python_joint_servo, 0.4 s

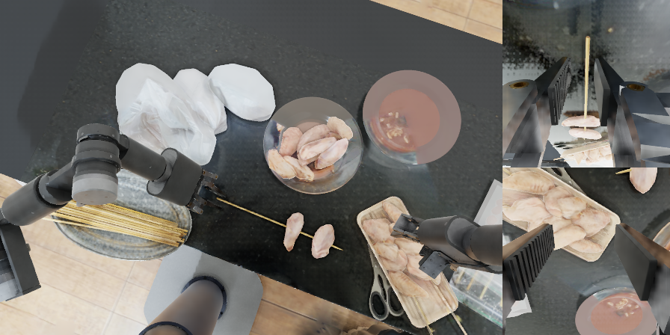R joints -26 48 41 -97 73 114 -121, 453 -367 180, -1 0 -100, 24 97 0, 51. L joints -108 -101 137 -103 -25 100 -147, 406 5 45, -2 -47 -88, 100 -3 -1, 21. Camera 371 -88 832, 16 6 -99, 35 -94 0
right.servo_j([-0.451, 0.846, 0.711, -1.697, 1.273, 1.995, -2.106])
right.gripper.move(0.051)
left.servo_j([-1.880, -1.760, 2.394, -1.791, -0.441, 1.742, -2.566])
left.gripper.move(0.021)

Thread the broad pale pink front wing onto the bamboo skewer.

right.gripper.move(0.056)
left.servo_j([-1.952, -1.752, 2.379, -1.889, -0.505, 1.858, -2.631])
left.gripper.move(0.022)
